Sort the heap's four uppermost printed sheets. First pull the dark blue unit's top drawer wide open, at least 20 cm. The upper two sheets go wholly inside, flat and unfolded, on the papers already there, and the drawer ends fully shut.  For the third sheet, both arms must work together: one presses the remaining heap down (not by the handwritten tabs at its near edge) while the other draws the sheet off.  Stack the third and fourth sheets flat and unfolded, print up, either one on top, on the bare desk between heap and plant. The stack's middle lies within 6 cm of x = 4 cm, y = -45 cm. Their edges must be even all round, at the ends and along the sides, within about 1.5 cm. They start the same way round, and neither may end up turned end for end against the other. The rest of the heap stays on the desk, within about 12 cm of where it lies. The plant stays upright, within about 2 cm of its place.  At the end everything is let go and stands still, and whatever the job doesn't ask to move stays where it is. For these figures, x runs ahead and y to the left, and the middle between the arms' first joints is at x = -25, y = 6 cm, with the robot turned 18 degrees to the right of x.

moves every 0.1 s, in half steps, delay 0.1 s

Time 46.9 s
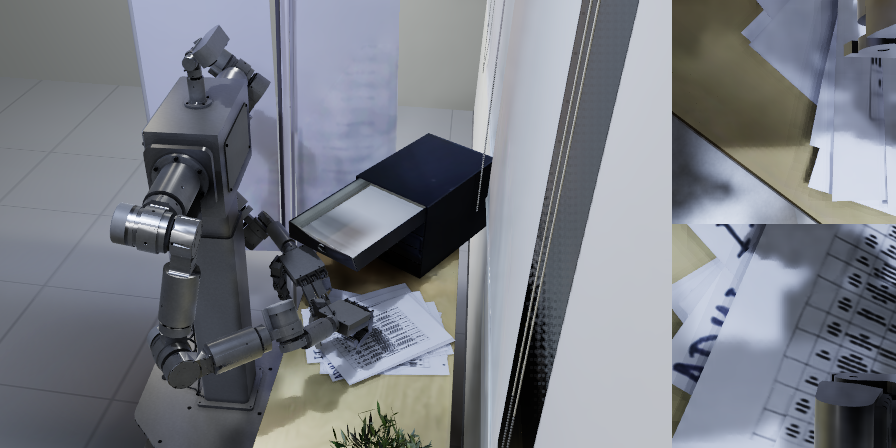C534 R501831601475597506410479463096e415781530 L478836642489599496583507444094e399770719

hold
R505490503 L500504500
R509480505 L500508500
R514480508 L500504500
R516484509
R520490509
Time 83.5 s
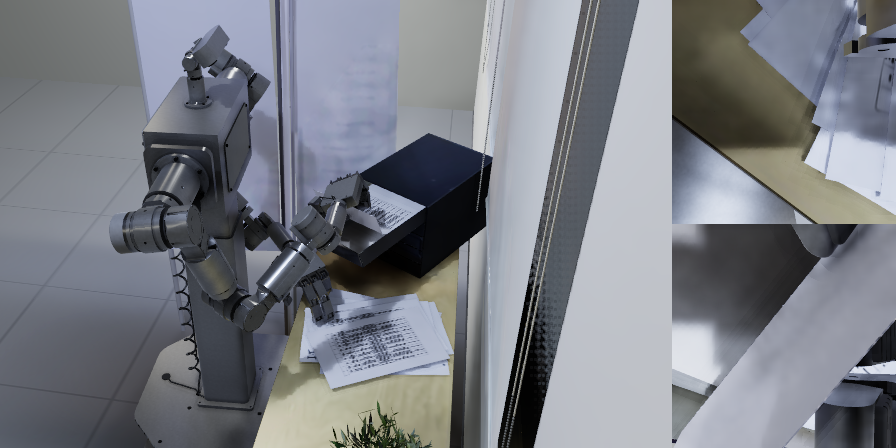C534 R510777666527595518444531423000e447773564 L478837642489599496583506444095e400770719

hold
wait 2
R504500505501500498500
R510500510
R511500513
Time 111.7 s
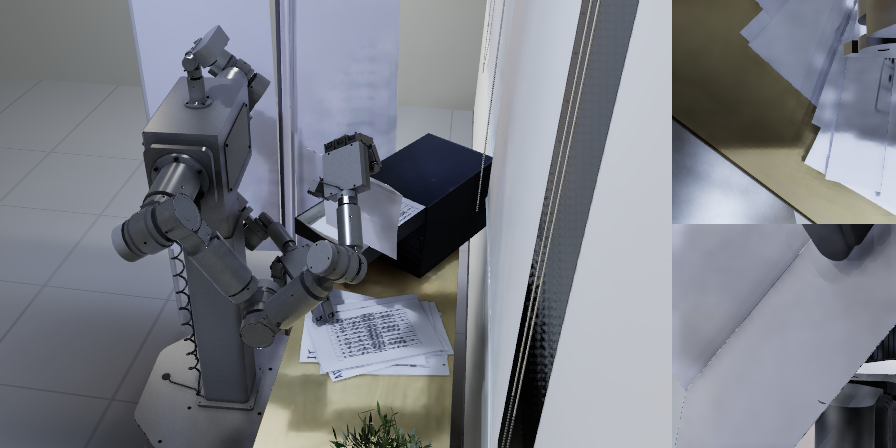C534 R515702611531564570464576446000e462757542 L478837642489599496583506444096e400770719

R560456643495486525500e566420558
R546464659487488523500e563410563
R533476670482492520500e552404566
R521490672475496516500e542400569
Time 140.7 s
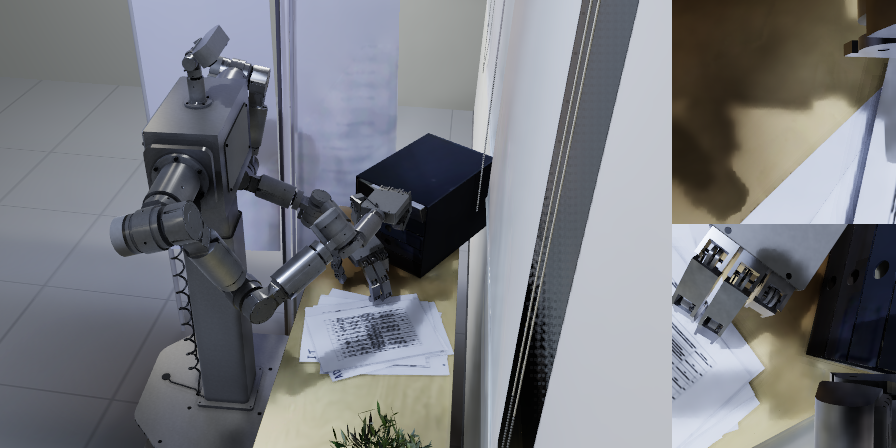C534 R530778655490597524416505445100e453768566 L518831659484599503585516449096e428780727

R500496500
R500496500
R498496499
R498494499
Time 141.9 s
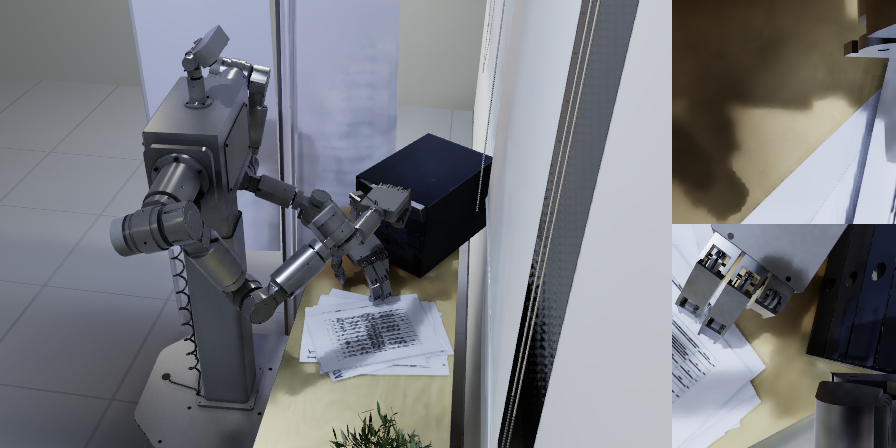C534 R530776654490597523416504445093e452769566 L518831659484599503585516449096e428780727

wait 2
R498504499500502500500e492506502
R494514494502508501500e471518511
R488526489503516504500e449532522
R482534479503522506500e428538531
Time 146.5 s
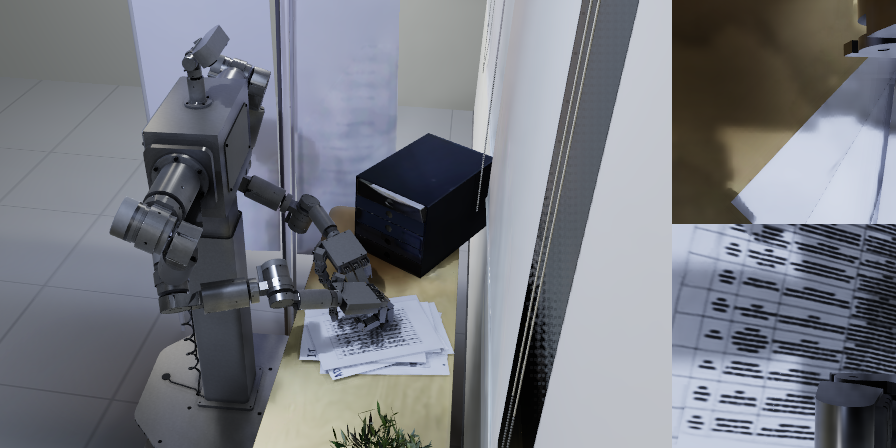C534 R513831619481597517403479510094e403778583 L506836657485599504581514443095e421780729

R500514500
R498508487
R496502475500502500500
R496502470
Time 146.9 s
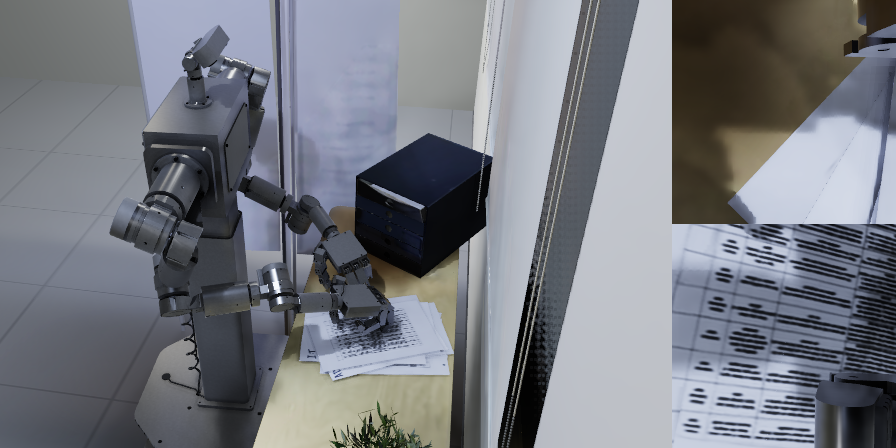C534 R513832617482597518403480511094e403779581 L506836657485599504581514443094e422780729

R495502472
R495502472500502500500e492502493
R495502472e492500498
R494500474
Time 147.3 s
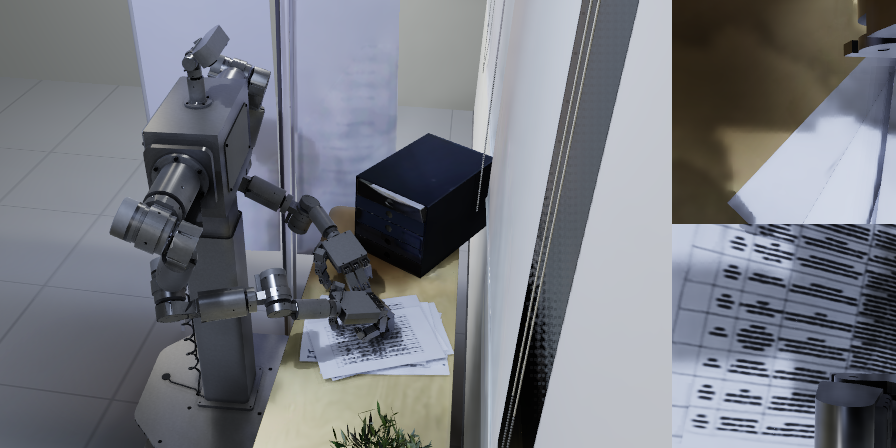C534 R512832611482597518403480512095e401780578 L506836657485599504581514443094e422780729

R497500473500502500500
R495502472
R495500472500502500500
R495502472
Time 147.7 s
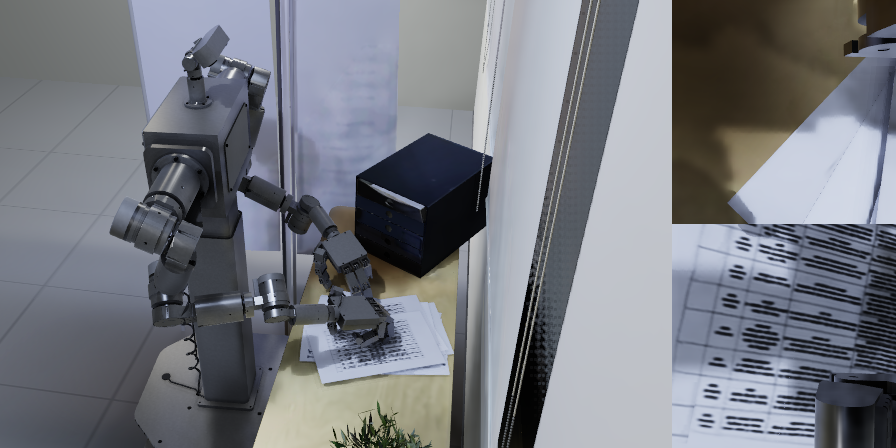C534 R512832606483597519403480513095e400781575 L506836657485599504581514443094e422780729

R495502472500504500500
R495502472e493500492
R496502470
R496502470
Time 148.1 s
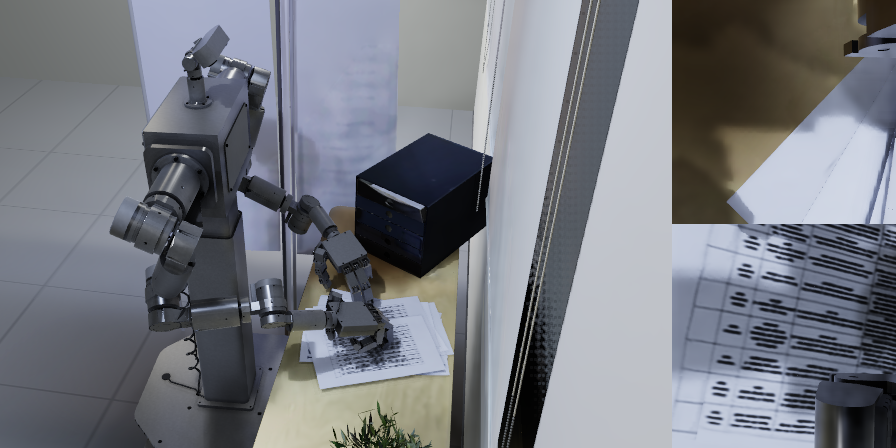C534 R510832601482596521403479514097e398782572 L506836657485599504581514443097e422780729

R496502470497502501500
R497504469
R498504467
R497504464497502498500
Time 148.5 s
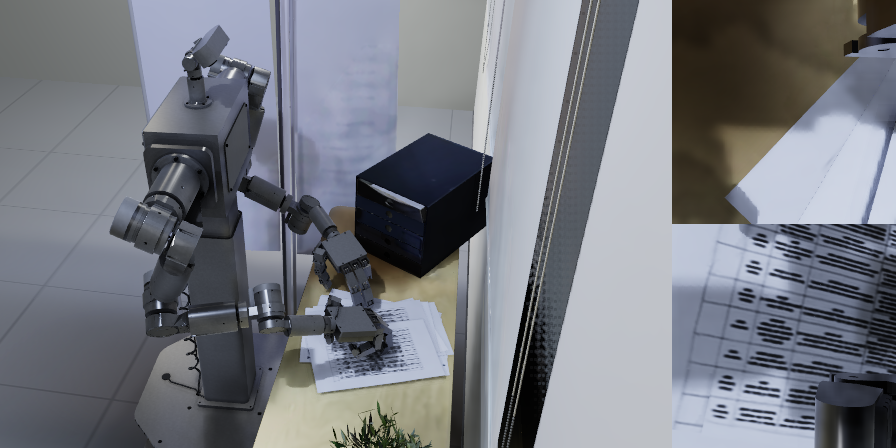C534 R509832597481596522404477515097e397783569 L506835657485599503581514443098e422780728

R497504464e492500489
R497504464496502500500 L501504503500500500505
R495506463 L501504503
R496506461497502498500 L500504504
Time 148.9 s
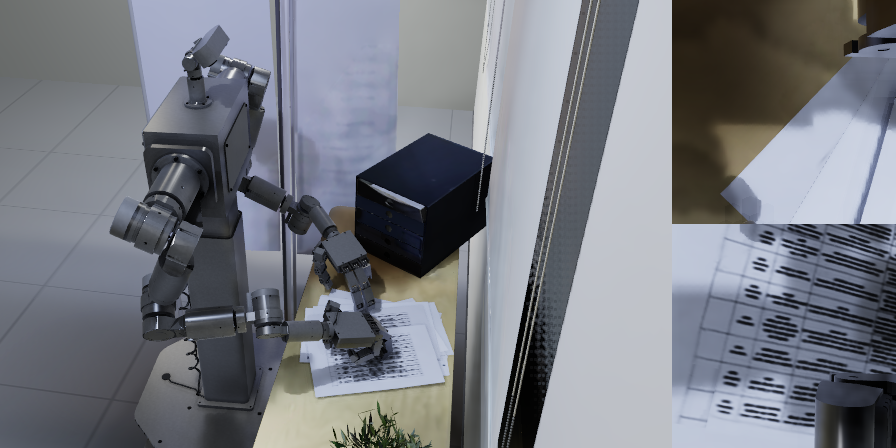C534 R508832592481595523404477516097e396783565 L506835656485599502581514442099e422780728

R496506461 L500502504
R498504462496502500500 L501502503
R497504469
R496502470500502500500
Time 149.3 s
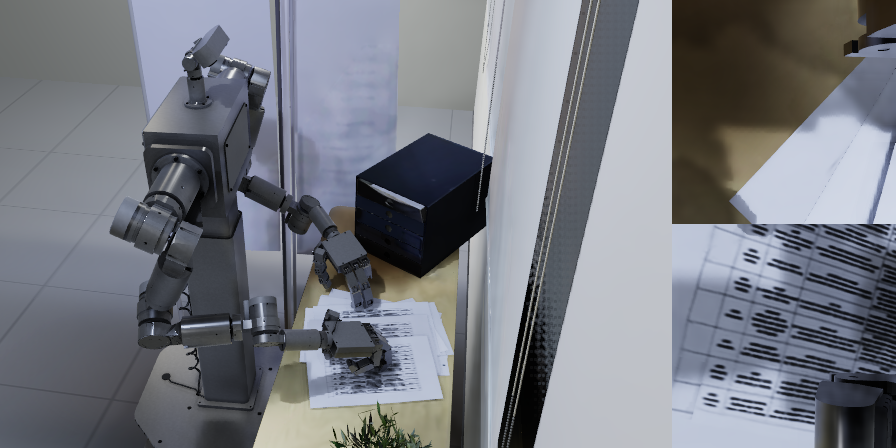C534 R509833583483596521404479519096e395783560 L506836657485599503581514443095e422780729

R494502469
R495502472498502499500
R495502472e494500490
R495504472499502502500
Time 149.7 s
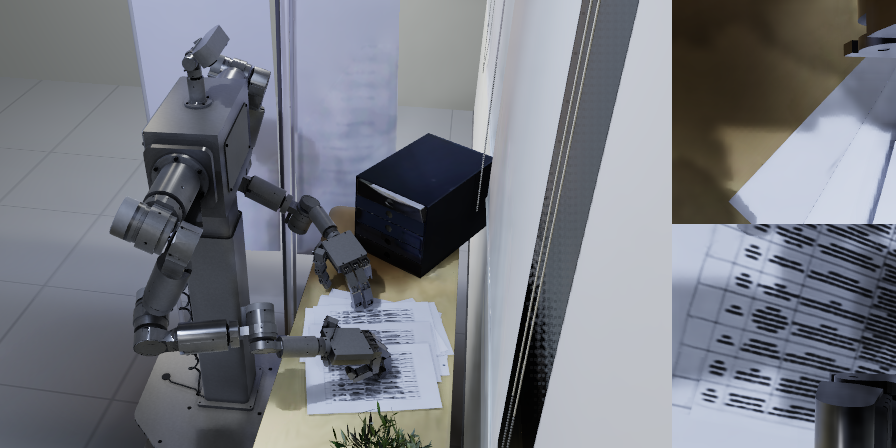C534 R508833577484597520404480520096e394784555 L506836657485599503581514443095e422780729

R495502472
R496502470498502499500
R496504470
R495504472500502500500
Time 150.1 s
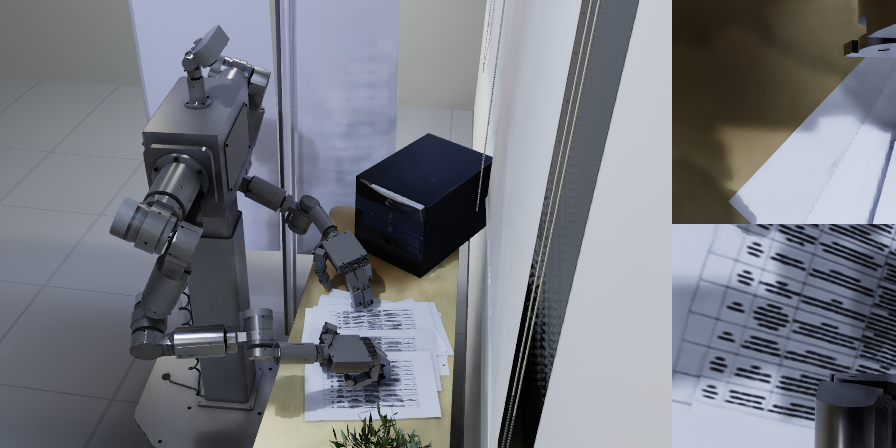C534 R507833572485597521404480522096e393783552 L506836657485599503581514443095e422780729

R494502469
R494502469499502502500
R496504470
R495504472497502501500
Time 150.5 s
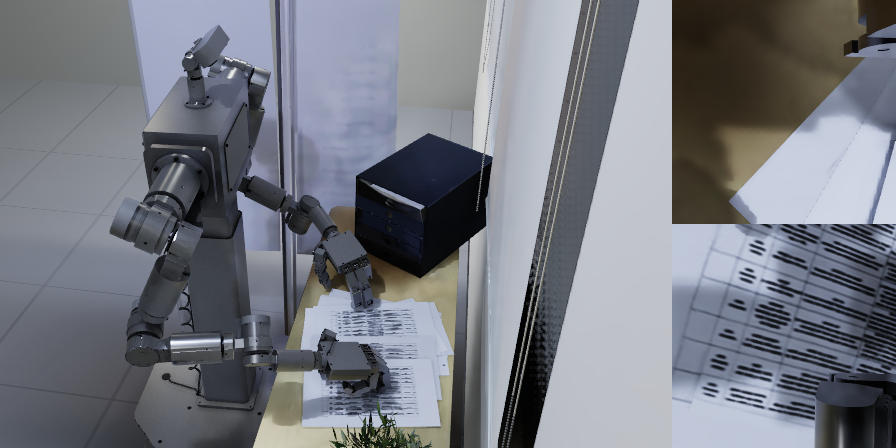C534 R506833566484596522405479523096e392783546 L506836657485599503581514443095e422780729

R493504471
R493504471500502500500
R494504469
R494504469499502502500
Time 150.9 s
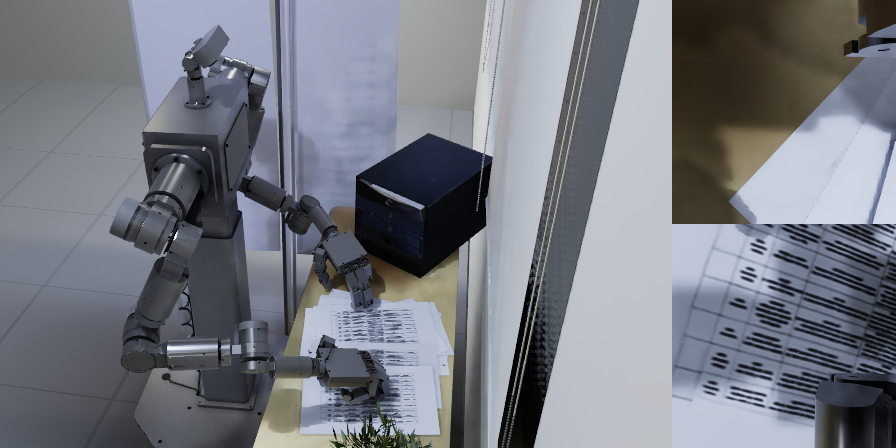C534 R506833560485596522405480524096e391782541 L506836657485599503581514443095e422780729

R496504470
R495504472498502499500
R493504471
R493504471499502502500
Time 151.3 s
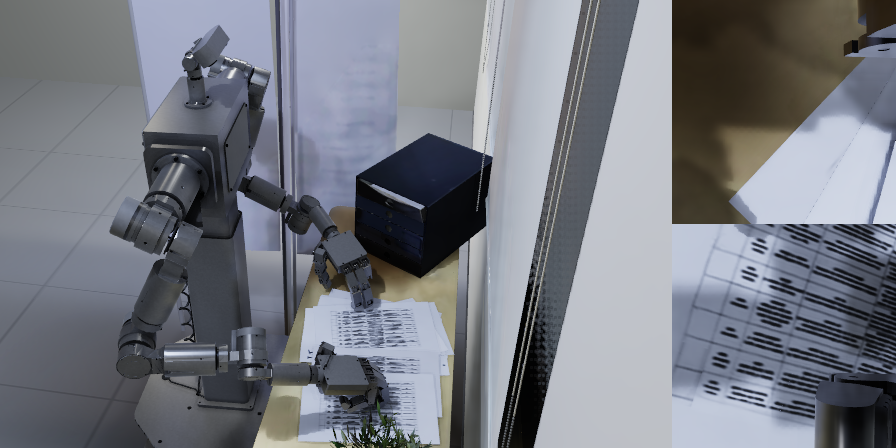C534 R505834554486597522405480526096e390781536 L506836657485599503581514443095e422780729

R494504469e496494482
R494504469499502502500
R495504472
R493504471498502499500
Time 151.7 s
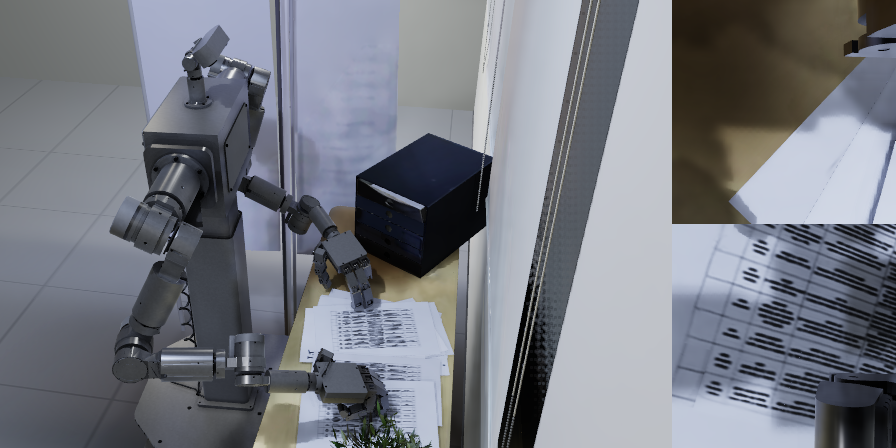C534 R504833549486596523406479527096e389779531 L506836657485599503581514443095e422780729

R493504471
R493504471499502502500
R494504469
R494504469
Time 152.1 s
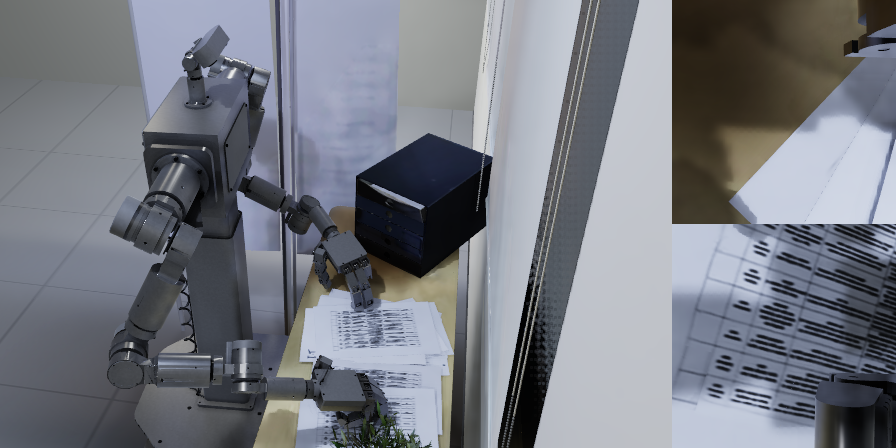C534 R504834543486596523406480529097e389776524 L506836657485599503581514443095e422780729

R494504469499502502500
R493504471e497484473
R493504471497502501500
R493502471
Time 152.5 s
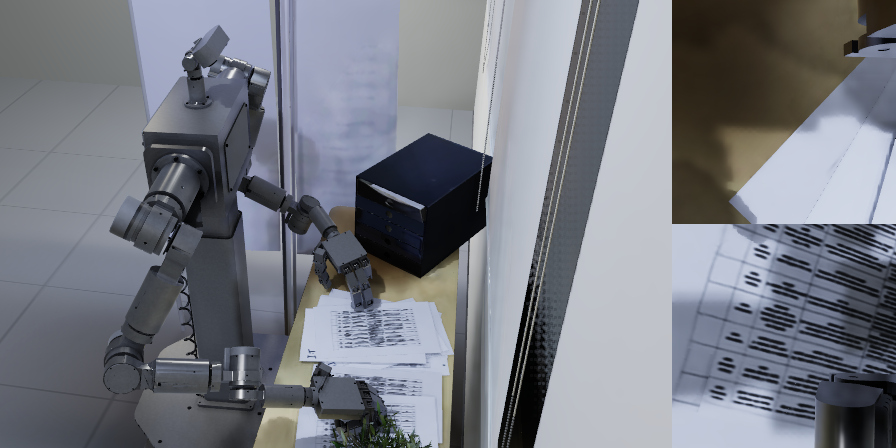C534 R503834537486596523407480530097e389773518 L506836657485599503581514443095e422780729

R494502474499502502500e499480465
R495490484
R498480492
R498478503
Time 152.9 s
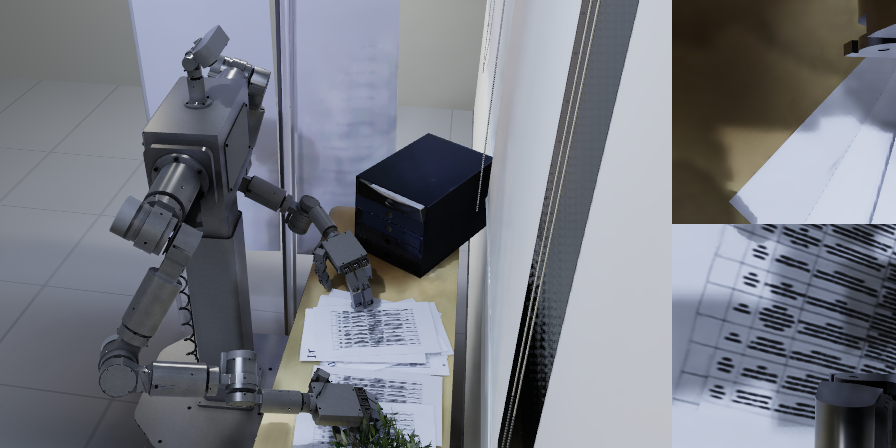C534 R501833532485597521407479531095e388771515 L506836657485599504581514443095e422780729

R501476507
R502482513
R505486519e501526556
R504492514e502520545
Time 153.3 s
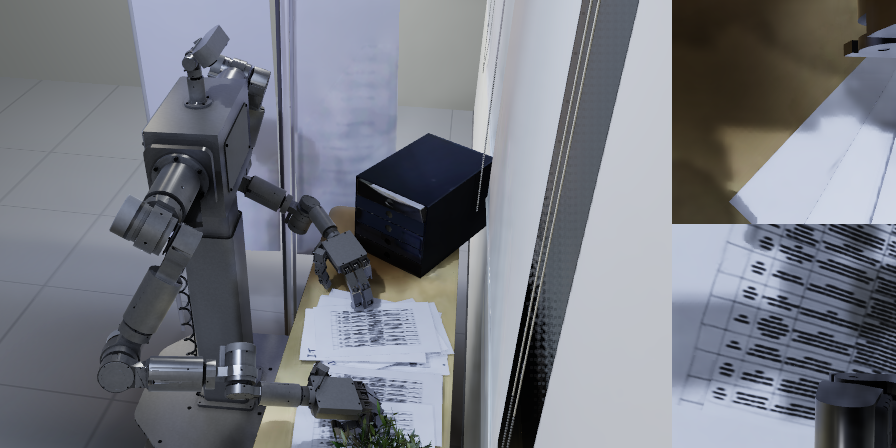C534 R501829534484597519407479531095e387774521 L506836657485599504581514443095e422780729

R504490514
R505490516
R506490515
R505490512
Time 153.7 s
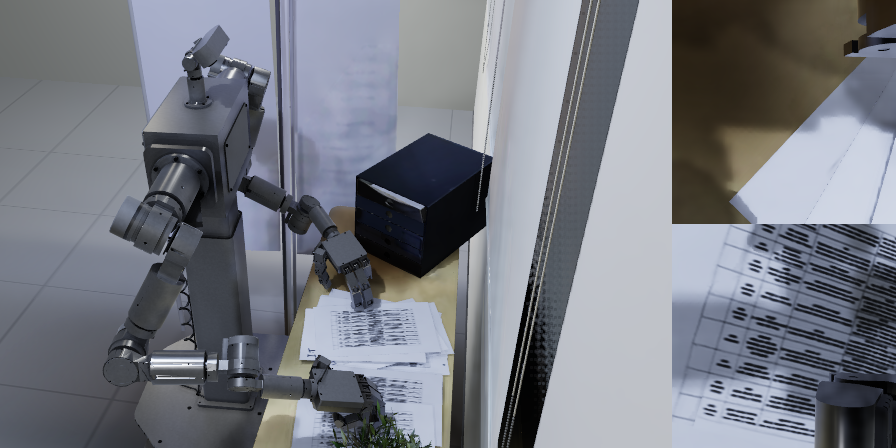C534 R502827538484597521407478531095e387777528 L506836657485599504581514443095e422780729

R503492511
R503492511
R501492510e503510531
R502492508e504508530
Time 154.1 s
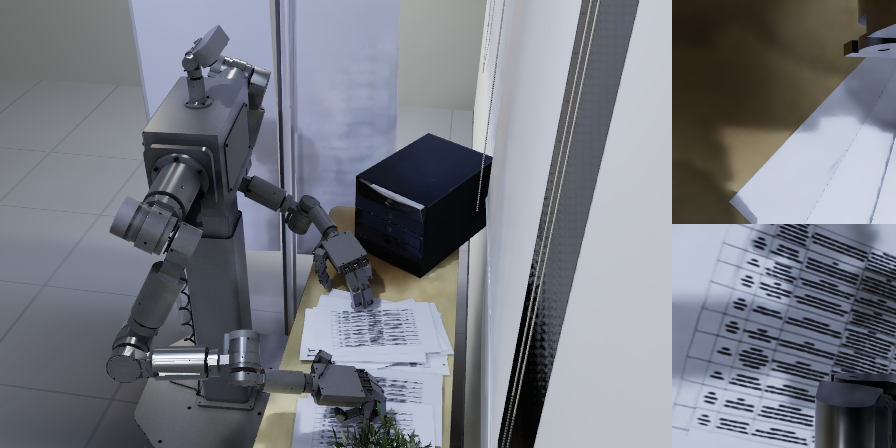C534 R503825540484597520407479531095e388779532 L506836657485599504581514443095e422780729

R502492508
R502492505
R502492505
R502494505
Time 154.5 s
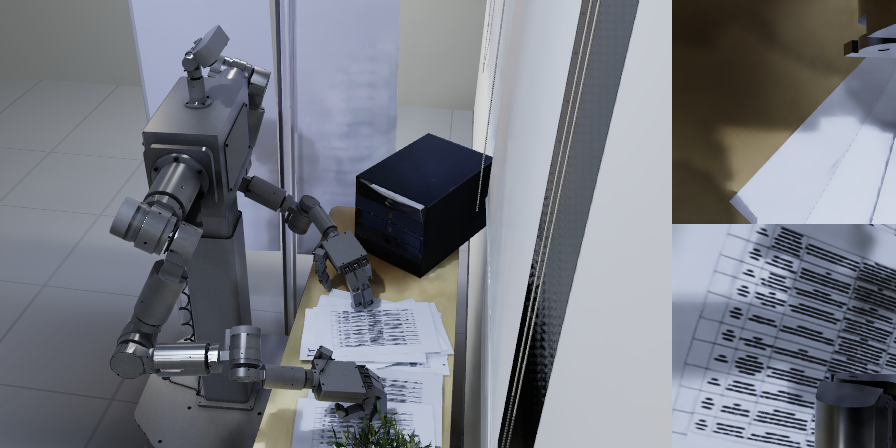C534 R503824541484597521407478531095e389780536 L506836657485599504581514443095e422780729

R501494503
R501496503
R501496503e504504518
R501496503e505504519
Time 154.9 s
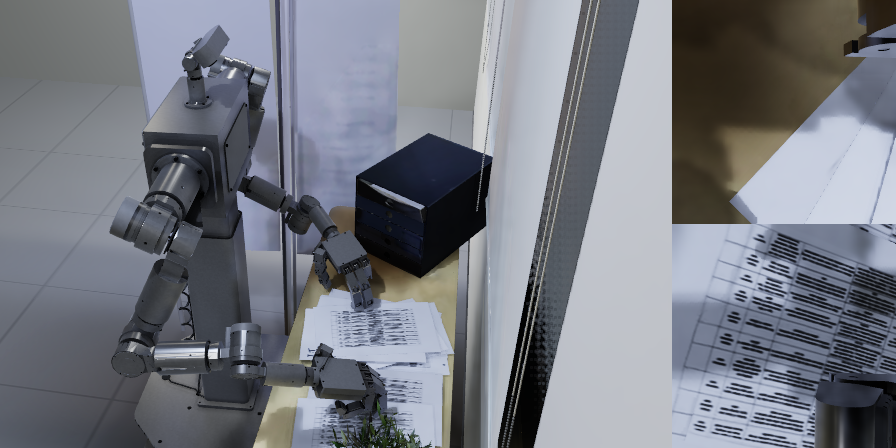C534 R503823542484597520407479531095e389780538 L506836657485599504581514443095e422780729

R501496503
R501496503
R501496503
R501496503
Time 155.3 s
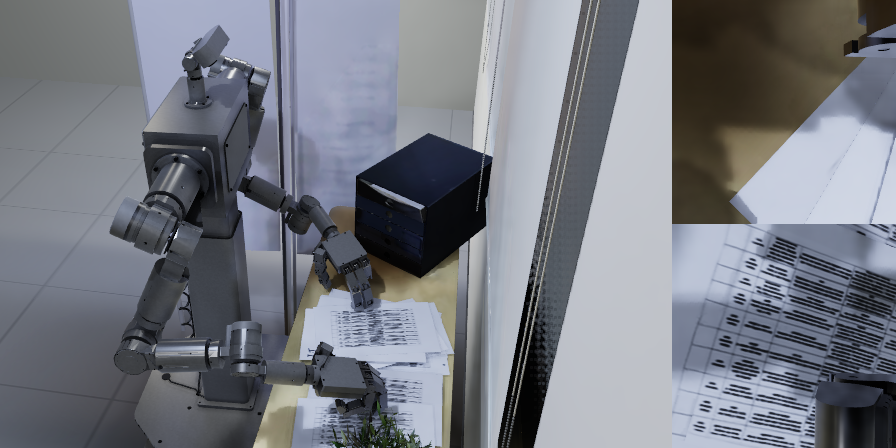C534 R503822542484597521407478531095e390781540 L506836657485599504581514443095e422780729

R501494503
R501496503
R501496503
R501496503
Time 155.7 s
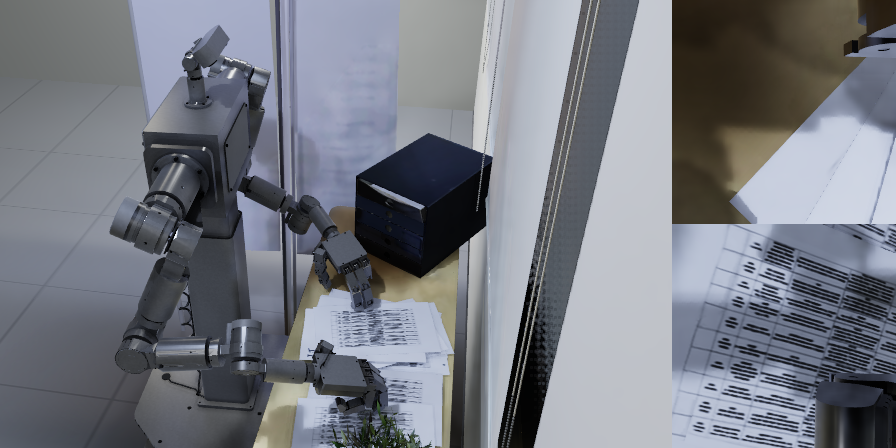C534 R504821543484597521407478531095e390781541 L506836657485599504581514443095e422780729

R501496503
hold
Re502502513
Re502502513
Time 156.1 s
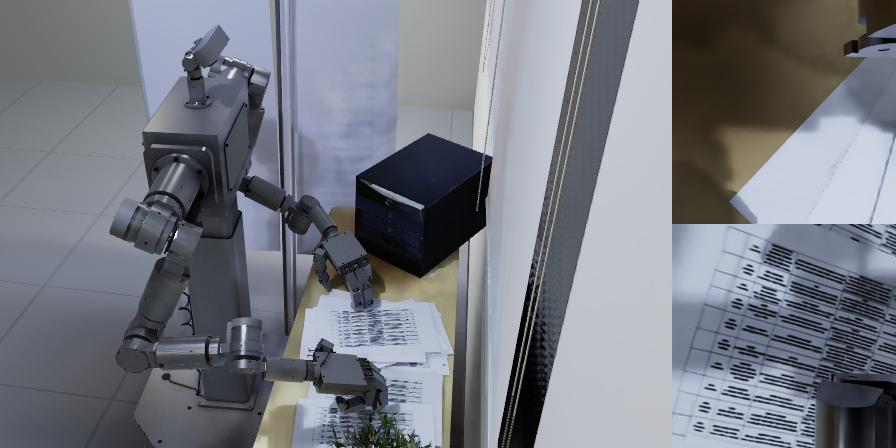C534 R504821543484597520407479531095e391781542 L506836657485599504581514443095e422780729

hold
hold
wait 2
R498510499 L500504500
R499522497 L500506500
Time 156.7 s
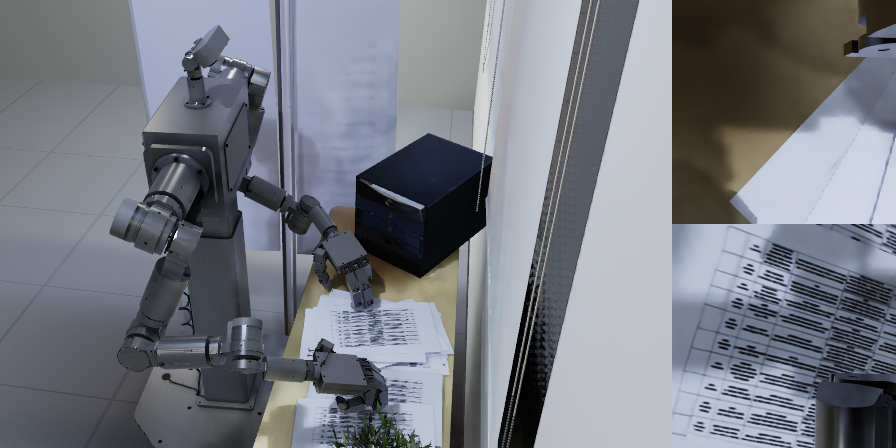C534 R504821543485597520407479531095e391781542 L506836657485599503581514443095e422780729

R498528499 L500504500
R497528498
R496528500
R498526499
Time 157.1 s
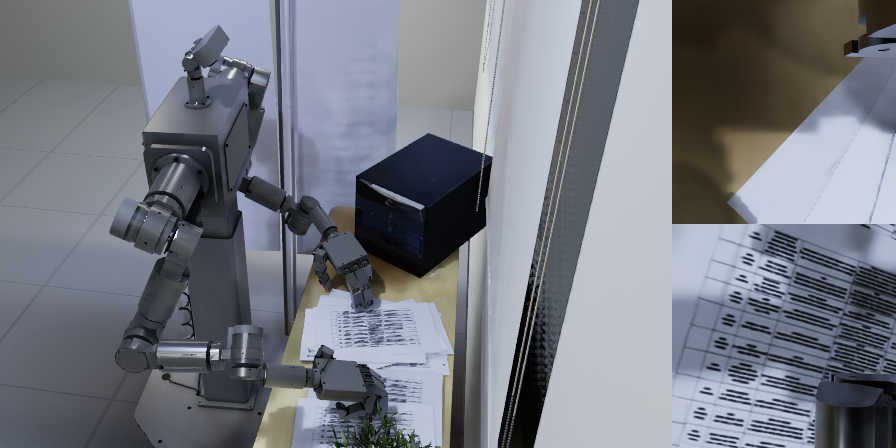C534 R504826543485597521408479532095e390781541 L506836657485599503581514443095e422780729

R498526499
R498526499
R498522499
R498518499
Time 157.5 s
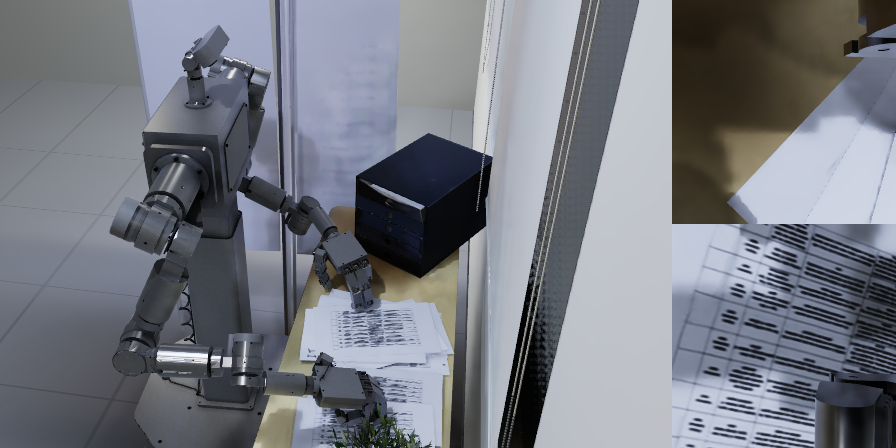C534 R503832542485597521408479532095e389780538 L506836657485599503581514443095e422780729

R500516500
R499516502
R488508500
R477502501
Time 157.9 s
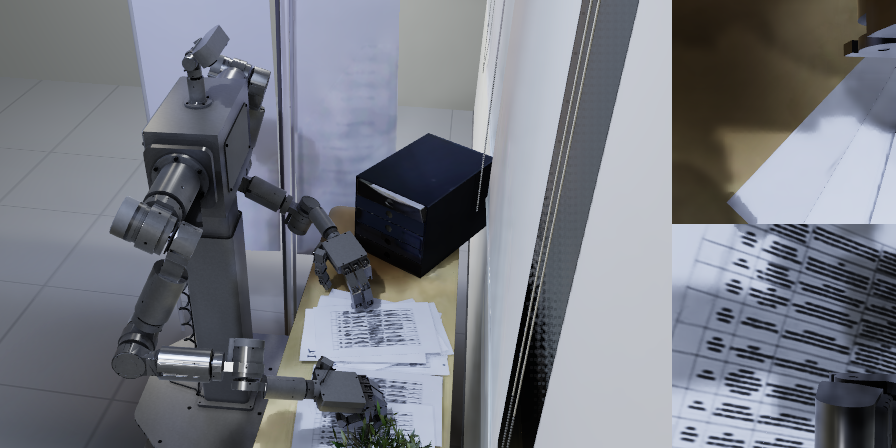C534 R503833542486597521408480532095e388780536 L506836657485599503581514443095e422780728

R469504501
R469504501
R470502504
R470502504
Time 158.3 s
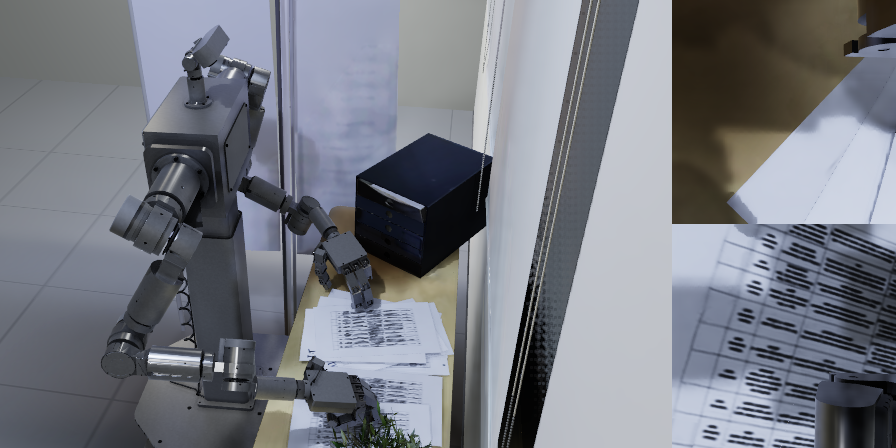C534 R497833542486597521407480532097e383778534 L506836657485599503581514443095e422780728

R469502501
R469502501
R469504503
R469504501e472482480
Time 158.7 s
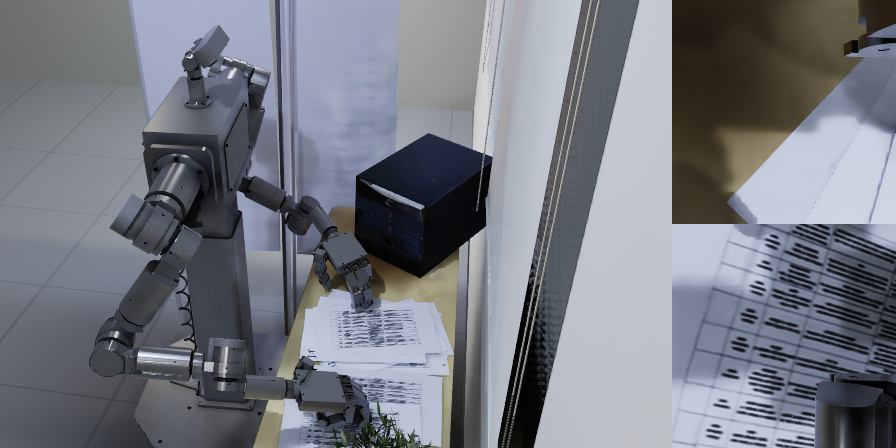C534 R492833542486597521408480532097e377775532 L506836657485599503581514443095e422780728

R469502501
R469504501
R479494500
R489482496500502500500
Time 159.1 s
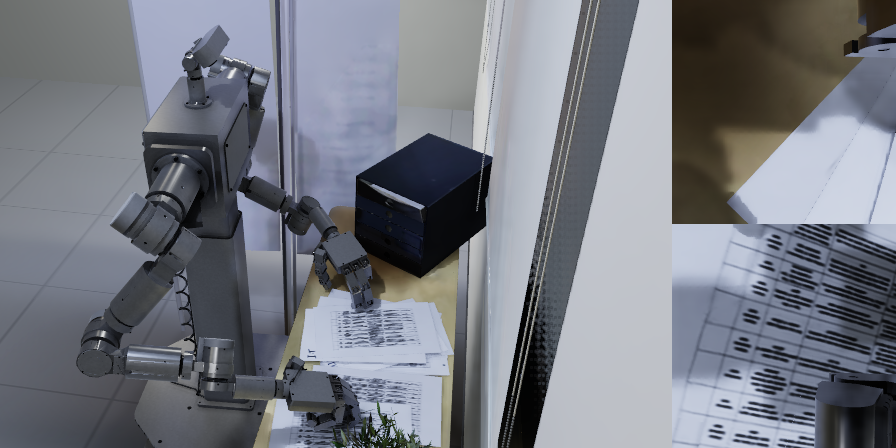C534 R486833543486597521407479532096e373772531 L506836657485599503581514443095e422780728

R493480492500504500500
R494480490500506500500
R493484484500508500500
R492490482500508500500
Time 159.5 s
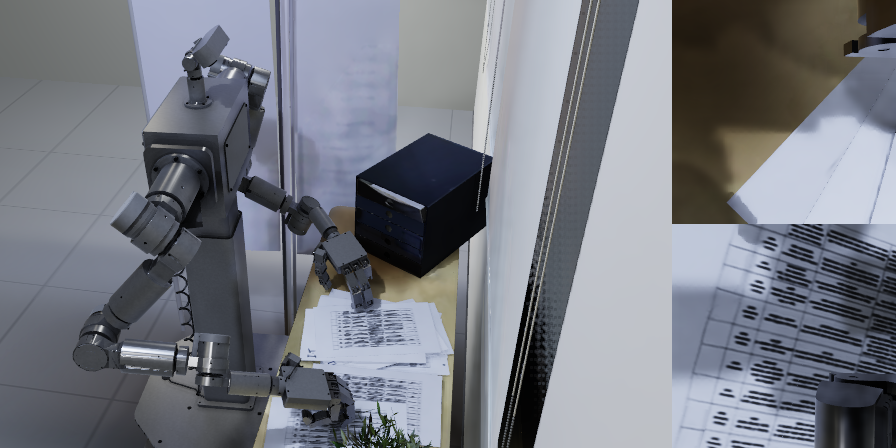C534 R484829541486597522409479535095e370772535 L506836657485599503581514443095e422780728

R491492479500510500500
R492492477500512500500
R492492477500512500500
R492492477500510500500
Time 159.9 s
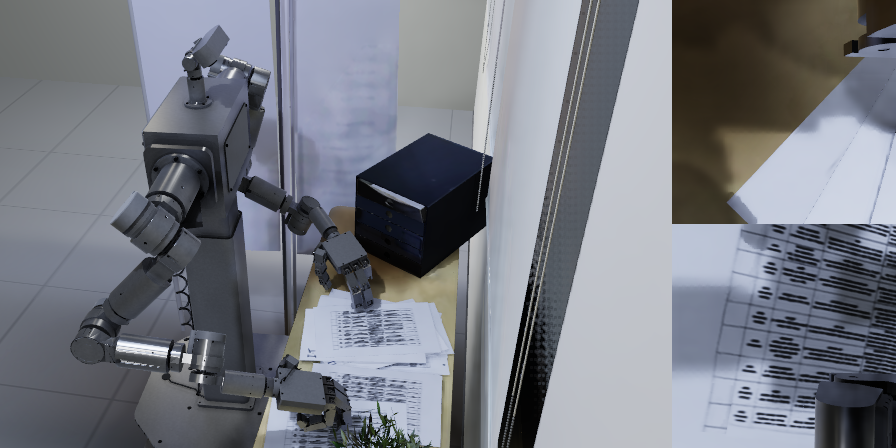C534 R483828536488597523412479542095e368772540 L506836657485599503581514443095e422780728

R492492477500510500500
R492492477498512499500
R492492477500512500500
R492492477500510500500
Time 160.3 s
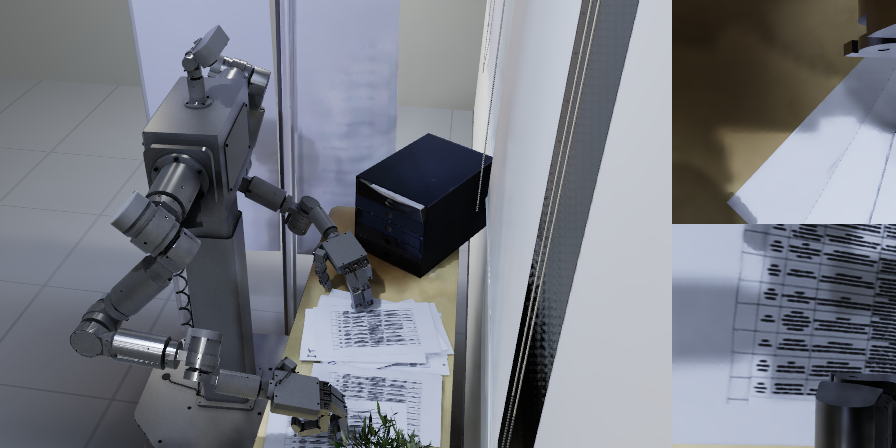C534 R481826531490597524415479549095e367772545 L506836657485599503581514443095e422780728

R494496485500506500500
R495496488500506500500
R494494485499508502500
R496494486500508500500
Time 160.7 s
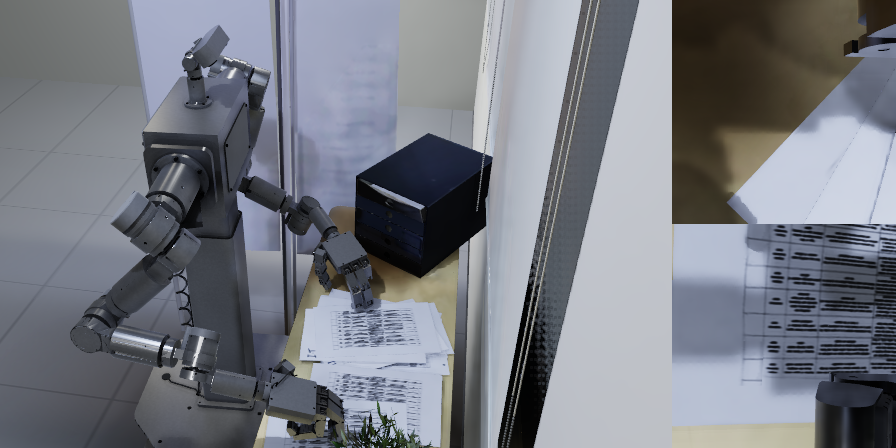C534 R480825528490597524418479554095e367772548 L506836657485599503581514443095e422780728

R496496486500506500500
R496494486500506500500
R497494489500506500500
R496496491500506500500
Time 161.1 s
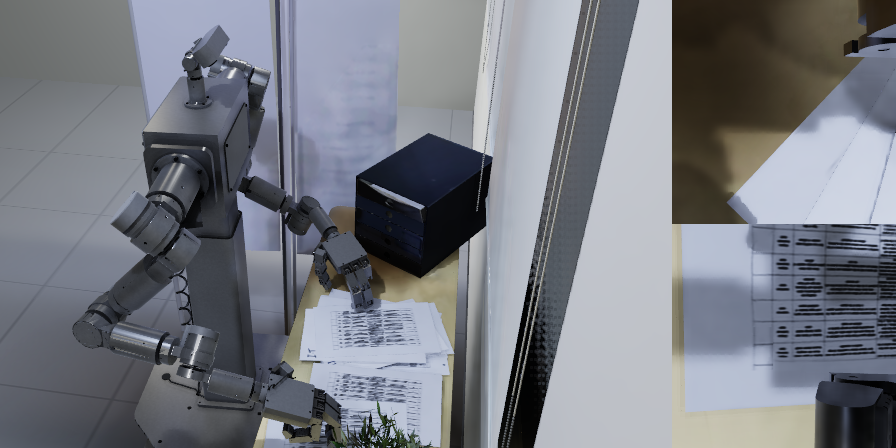C534 R479824525492597524421479557095e367772552 L506836657485599503581514443095e422780728

R498496492500506500500
R498496492500506500500
R498494492
R498494495500504500500
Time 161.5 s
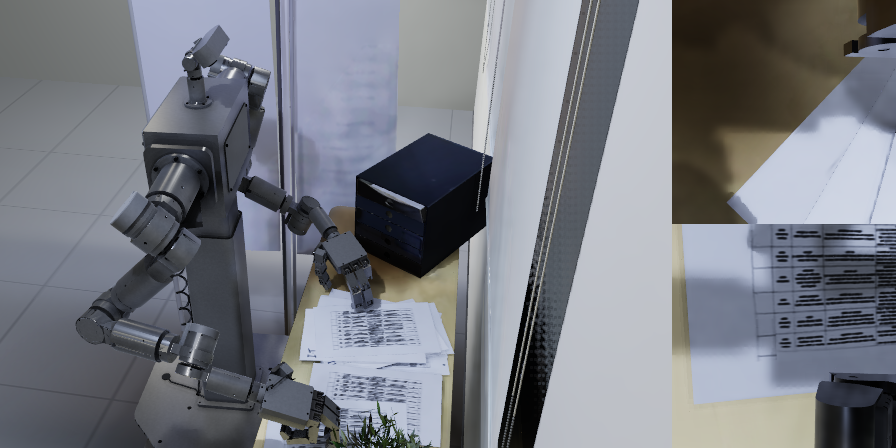C534 R479823524493597525423479560095e368773555 L506836657485599503581514443095e422780728

R498496495
R498498495500504500500
R499498497
R499498497
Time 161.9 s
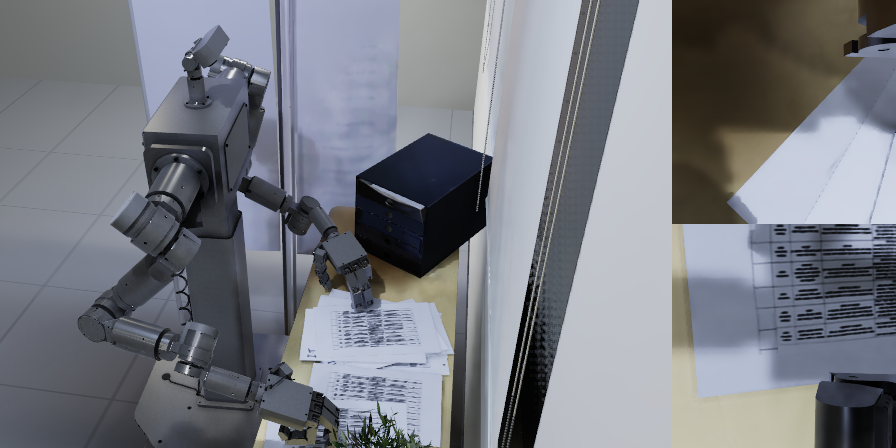C534 R478822523494597525424479562095e369773557 L506836657485599503581514443095e422780728

R499498497500502500500
R500496496500504500500
R499496497
R499496497500504500500
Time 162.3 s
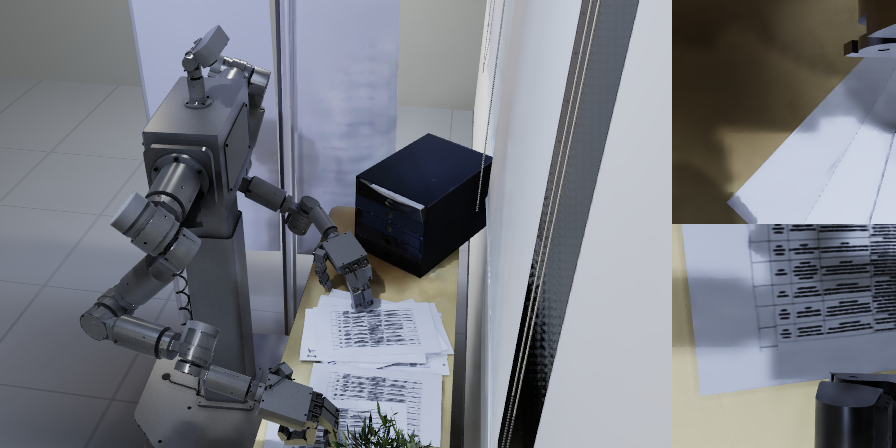C534 R478821522494597525425479563095e369773558 L506836657485599503581514443095e422780728

R500498496
R500498496
R499496497499502502500
R499496497
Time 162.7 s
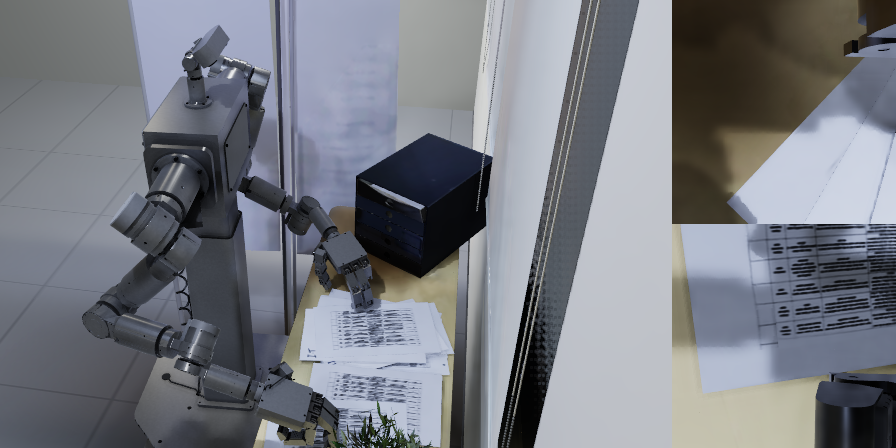C534 R478820521494597525427479565095e370773560 L506836657485599503581514443095e422780728

R499498497500504500500
R497498496
hold
hold
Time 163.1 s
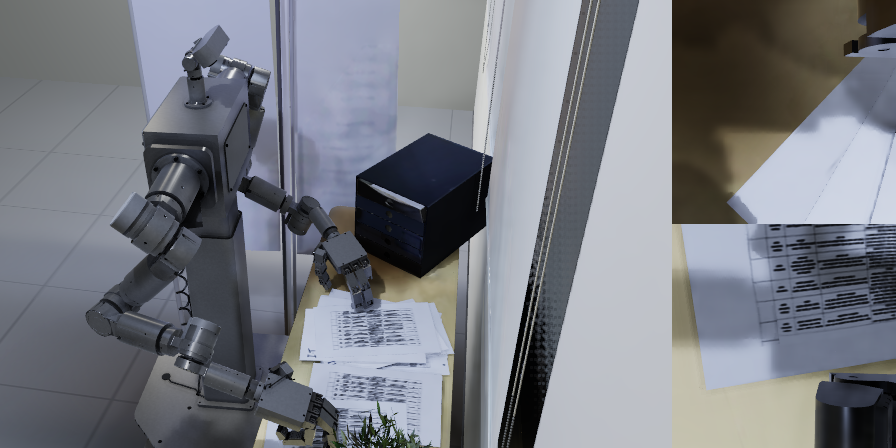C534 R478820521494597525428479566095e371774562 L506836657485599503581514443095e422780728

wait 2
R504504509500498500500
R510508519500494500500
R510508524500492500500
R510508524500492500500
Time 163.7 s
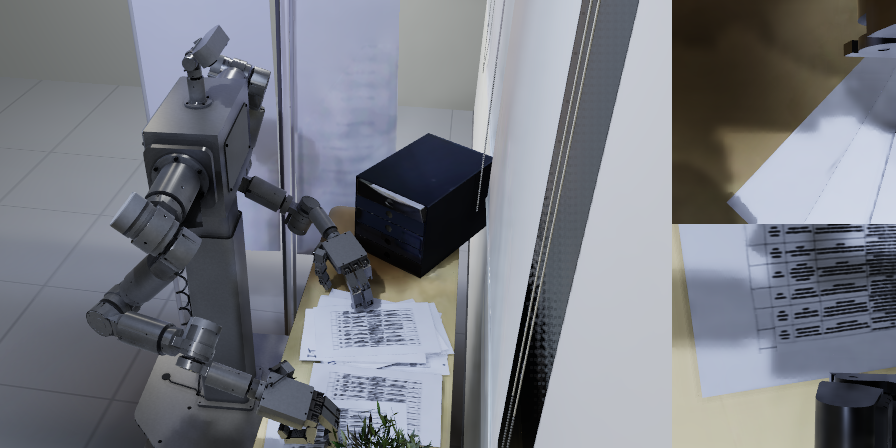C534 R480821524494597525426479564095e372774562 L506836657485599503581514443095e422780728

R510508524500492500500
R510508524500492500500
R509508521500492500500
R509508521500492500500
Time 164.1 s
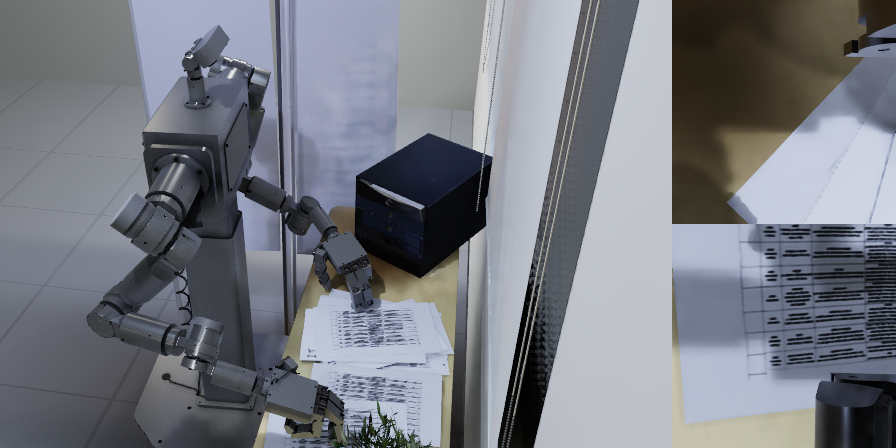C534 R481823528492597524423479560095e372774561 L506836657485599503581514443095e422780728

R510508524500492500500
R510508524500492500500
R511508522500492500500
R510508524500492500500
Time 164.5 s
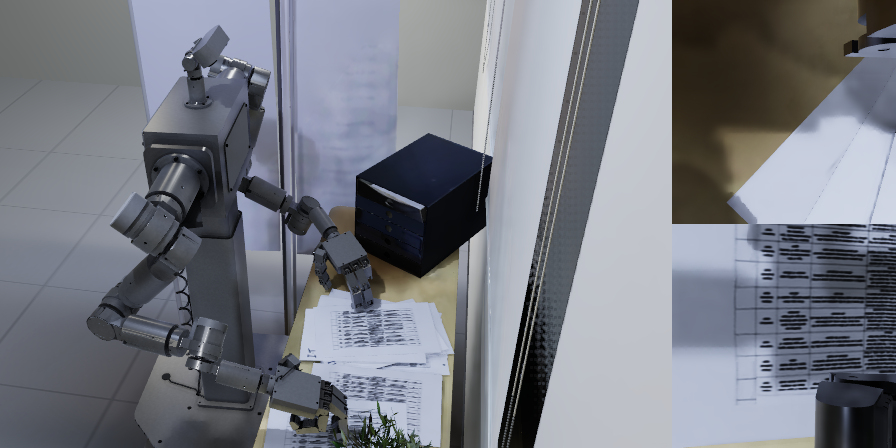C534 R483825533491597524419479555095e372775560 L506836657485599503581514443095e422780728

R510508524500494500500
R510508524500494500500
R511508522500492500500
R511508522500492500500e503502483
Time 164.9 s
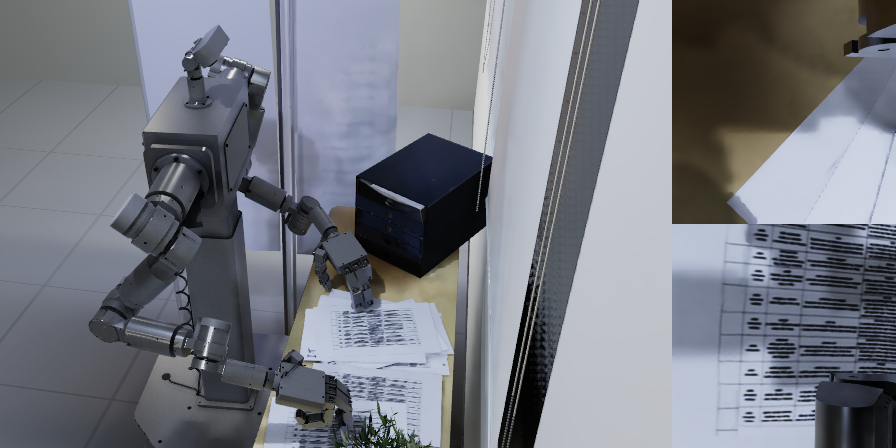C534 R485826538490597524416479551095e373776558 L506836657485599503581514443095e422780728

R509510521500492500500
R507512520500492500500
R507512520500494500500
R507514520500494500500
